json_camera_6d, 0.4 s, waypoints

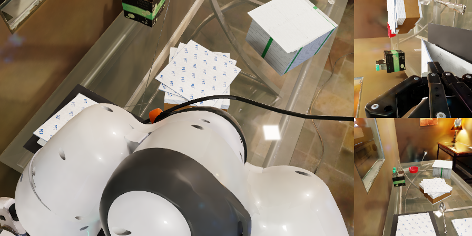R -211 114 729, 45 -60 66, -18 66 73, 3. Camera 801, 6 -45 -89
{"arm": {"position": [-0.211, 0.114, 0.729], "rotation": [0.872, 0.452, -0.189, -0.184, 0.661, 0.728], "gripper": 0.003}}

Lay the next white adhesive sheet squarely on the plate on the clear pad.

{"arm": {"position": [-0.215, 0.114, 0.734], "rotation": [0.866, 0.467, -0.178, -0.181, 0.626, 0.759], "gripper": 0.000}}
